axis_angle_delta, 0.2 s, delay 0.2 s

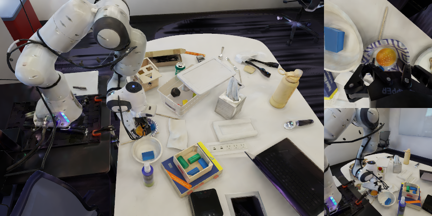R 355 -30 21, 5 0 -100, -43 90 -2, 78. Camera 353 -753 1087, 9 62 -78, 99 -14 0

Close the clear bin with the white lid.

position: 0.1 0.0 7.5; rotation: 0.89 0.03 -0.45 0.2; gripper: 7.8
